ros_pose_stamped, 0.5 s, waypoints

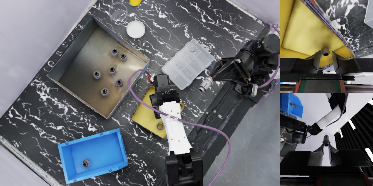R 171 -88 313, 10 99 11, -47 -5 88, 18. L 213 58 30, -7 -5 -100, -61 -79 8, 44. Camera 274 166 1027, 8 -11 -99, -80 -59 0
right_pose: {position: {x: 0.1706, y: -0.0877, z: 0.3133}, orientation: {x: -0.126, y: 0.657, z: 0.713, w: 0.212}}
right_gripper: {position: 0.0181}
left_pose: {position: {x: 0.2130, y: 0.0584, z: 0.0301}, orientation: {x: 0.945, y: -0.323, z: -0.023, w: 0.036}}
left_gripper: {position: 0.0442}

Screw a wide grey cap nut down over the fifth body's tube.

right_pose: {position: {x: 0.1709, y: -0.0880, z: 0.3142}, orientation: {x: -0.126, y: 0.657, z: 0.712, w: 0.213}}
right_gripper: {position: 0.0000}
left_pose: {position: {x: 0.2076, y: 0.0651, z: 0.0234}, orientation: {x: 0.943, y: -0.331, z: -0.034, w: 0.030}}
left_gripper: {position: 0.0451}
